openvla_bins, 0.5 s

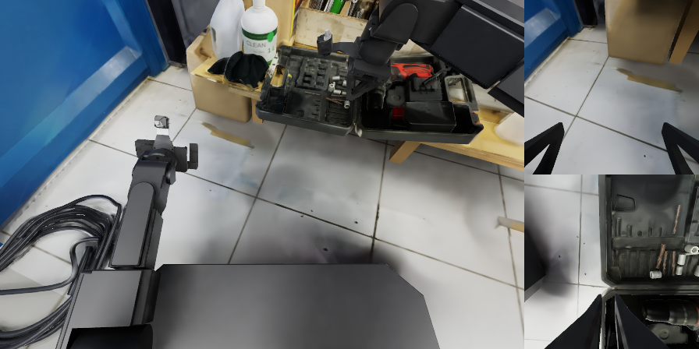R 194 -177 506, -10 47 88, 23 -85 48, 12. L -242 -79 640, -9 -47 88, 99 6 13, 99. Base. Camera 478, 0 -50 -87

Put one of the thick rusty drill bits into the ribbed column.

128 128 128 128 128 128 30 128 128 128 128 128 128 252 146 135 128
